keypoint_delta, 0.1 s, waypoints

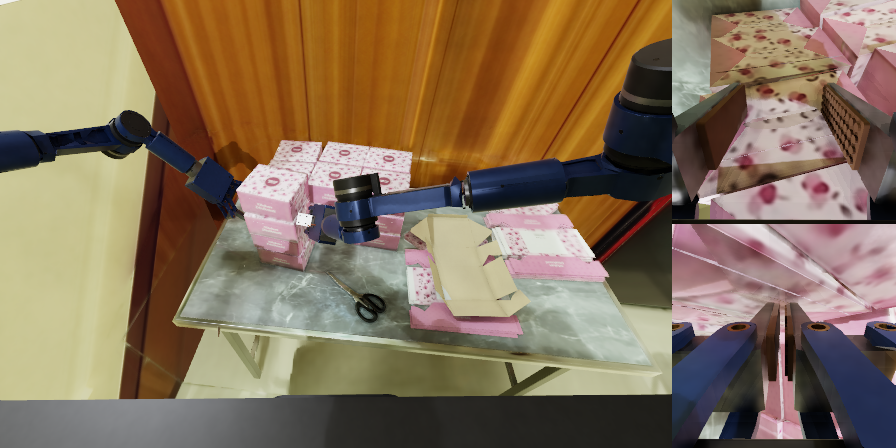R -77 565 543, -36 62 70, 18 -68 71, 3. L -236 572 583, 55 83 8, 23 -25 94, 50. Base. Camera 746, 0 73 68, 100 0 0

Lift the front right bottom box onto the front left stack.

R503500499499503496500497503 L497500501499499505498501496 B500500500
